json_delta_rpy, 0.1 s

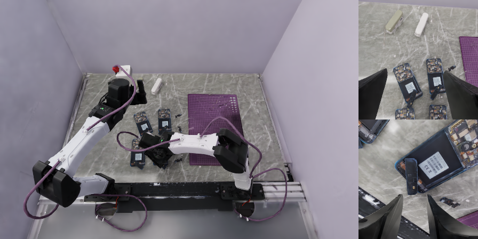R 139 66 45, 19 22 -96, 77 -64 0, 37. L 367 182 277, 91 -11 -40, -6 -99 13, 86. Camera -181 10 954, 52 -3 -85, -1 -100 3

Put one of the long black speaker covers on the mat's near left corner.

{"right": {"position": {"x": -1.2, "y": 0.9, "z": -3.2}, "grip": 0.42}}
